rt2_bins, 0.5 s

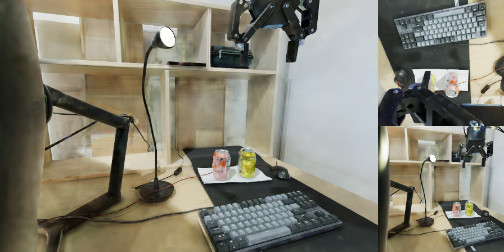R 425 181 405, 22 -11 -97, 11 99 -8, 88. Camera 123 383 339, 97 -16 -16, -16 -99 0

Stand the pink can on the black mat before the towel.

0 164 122 105 131 130 145 0
